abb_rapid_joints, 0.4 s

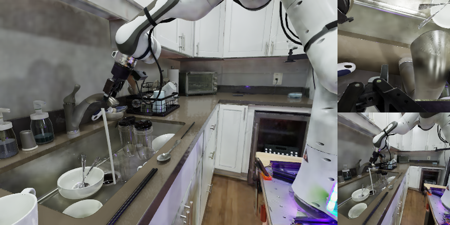R joints -19 27 12 -99 11 151 -32, 767 -88 160, 45 12 -88, -26 97 0, 76. Camera 239 534 278, 35 -91 -23, -93 -36 0
MoveAbsJ [-19.2,27.3,12.3,-98.9,11.4,151.4,-32.2], vmax, fine, tool0;
g_MoveTo 75.7;

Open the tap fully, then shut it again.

MoveAbsJ [-19.7,17.4,14.4,-108.4,16.4,160.1,-31.4], vmax, fine, tool0;
g_MoveTo 76.1;
